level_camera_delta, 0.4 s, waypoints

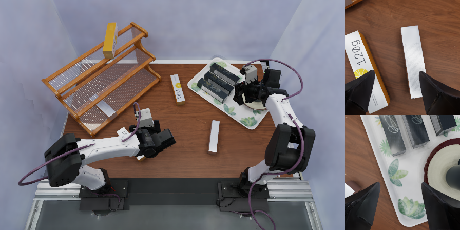R 330 810 572, -35 66 66, 87 -3 49, 67. L -113 847 387, -25 56 79, 96 2 29, 69. Camera 966, 1 87 49, 100 -1 0

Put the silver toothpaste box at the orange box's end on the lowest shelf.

R544482426509553506501 L555518497512485502501
